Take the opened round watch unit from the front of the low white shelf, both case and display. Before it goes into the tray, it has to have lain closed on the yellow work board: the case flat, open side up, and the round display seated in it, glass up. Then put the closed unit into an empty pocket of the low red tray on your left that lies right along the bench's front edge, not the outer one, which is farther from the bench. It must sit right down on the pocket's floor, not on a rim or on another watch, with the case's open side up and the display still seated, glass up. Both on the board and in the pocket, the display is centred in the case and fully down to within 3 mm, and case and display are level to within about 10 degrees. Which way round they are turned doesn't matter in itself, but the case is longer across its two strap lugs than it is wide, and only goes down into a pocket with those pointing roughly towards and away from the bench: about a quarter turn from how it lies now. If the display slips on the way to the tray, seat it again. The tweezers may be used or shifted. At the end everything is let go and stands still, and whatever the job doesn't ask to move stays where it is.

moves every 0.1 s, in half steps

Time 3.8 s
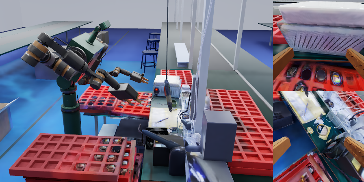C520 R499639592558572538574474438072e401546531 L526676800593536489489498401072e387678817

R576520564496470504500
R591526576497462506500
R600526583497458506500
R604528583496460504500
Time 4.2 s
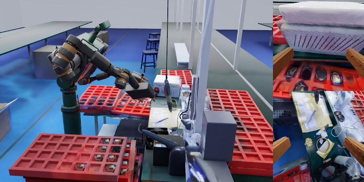C520 R519643608543575551589475462072e431550537 L526676800593536489489498401072e387678817

R604528585494462505500
R608528570494470503500
R612526562496476502500
R610528546500488502492
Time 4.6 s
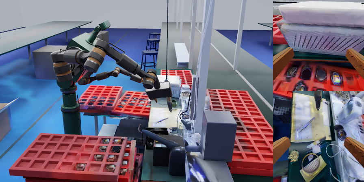C520 R542648622529577556596477483070e458558552 L526676800593536489489498401072e387678817

R608528534500498500492
R606528534500498500491
R612530530500500498493
R596536530500500500493
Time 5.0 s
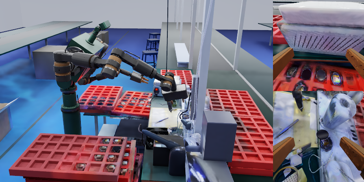C520 R566654628529577556596477483059e474571569 L526676800593536489489498401072e387678817

R578538528498498500495
R549542521
R524544515
R510538513
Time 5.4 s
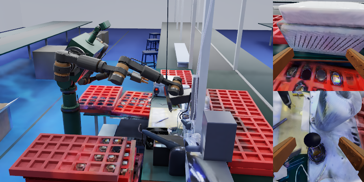C520 R575663632528578556596476484057e481582581 L526676800593536489489498401072e387678817

R503528508
R501518506
R500508502
hold
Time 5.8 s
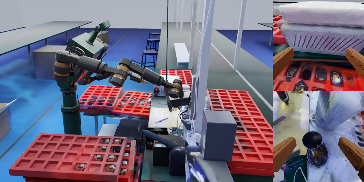C520 R575666632528578556596477484057e482585582 L526676800593536489489498401072e387678817

hold
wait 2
R498508504
R499514506
R499522510502500500500
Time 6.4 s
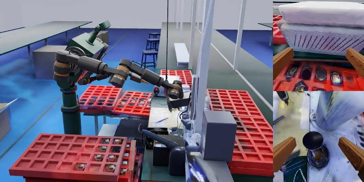C520 R575668633528578556596477484057e482587582 L526676800593536489489498401072e387678817

R500532514
R499534512
R501532510502500500500
R501526508
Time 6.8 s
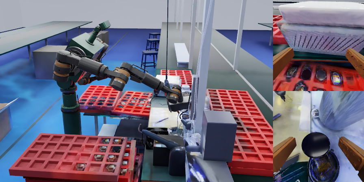C520 R575675636528577557596476484057e483592584 L526676800593536489489498401072e387678817

R501522506
R502514504
R500508502
hold
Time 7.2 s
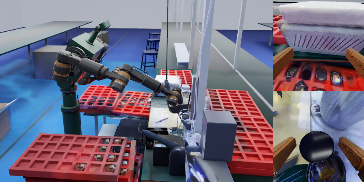C520 R576678636529577557596476484057e483594585 L526676800593536489489498401072e387678817

hold
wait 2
R500500500500500500495
R500500500500500500495
R500500500500500500493
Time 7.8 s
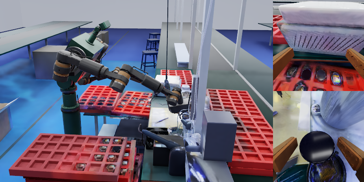C520 R576678636529577557596476484052e483594585 L526676800593536489489498401072e387678817

R500500500500500500493
R500500500500500500493
R500500500500500500493
R500500500500500500493
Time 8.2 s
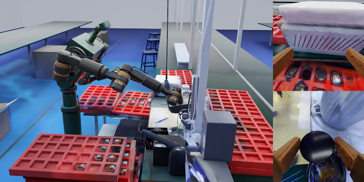C520 R576678636529577557596476484044e483594585 L526676800593536489489498401072e387678817

R500500500500500500493
R500500500500500500495
R500500500500500500495
R500500500500500500507
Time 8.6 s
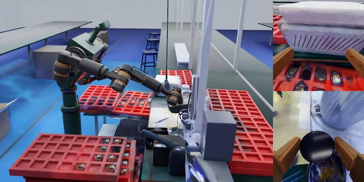C520 R576678636529577557596476484043e483594585 L526676800593536489489498401072e387678817

hold
hold
hold
R498492498500500500509
R498484496
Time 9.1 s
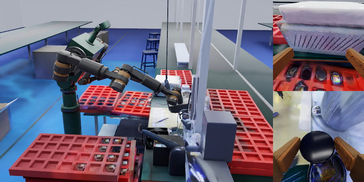C520 R575677637528577557596476484044e483593584 L526676800593536489489498401072e387678817

R497476492500510500500
R495474491500516502500
R491480489503530508500
R495490489503548510500
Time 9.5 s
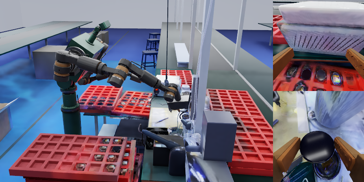C520 R575672635537577552591480465044e481584579 L526676800593536489489498401072e387678817

R490494487503550510500
R485494490505550509500
R489494489503550510500
R489496491503548510500
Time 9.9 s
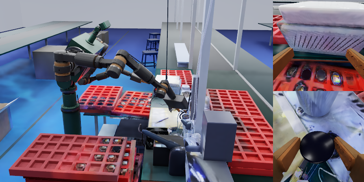C520 R573672632549579537571489430044e478572579 L526676800593536489489498401072e387678817

R489496491503548510500
R487496491503548512500
R489494491503550510500
R489494491501550510500
